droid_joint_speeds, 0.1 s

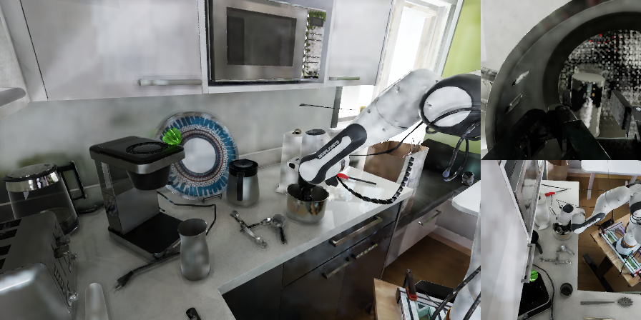R joints -26 10 -12 -128 -7 148 -54, 455 -372 28, 7 -19 -98, -35 91 -20, 46. Camera 324 530 562, 40 -84 -36, -90 -43 1

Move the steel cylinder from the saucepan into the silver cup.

[0.01, 0.00, -0.01, 0.01, 0.00, -0.01, 0.00, 0.48]
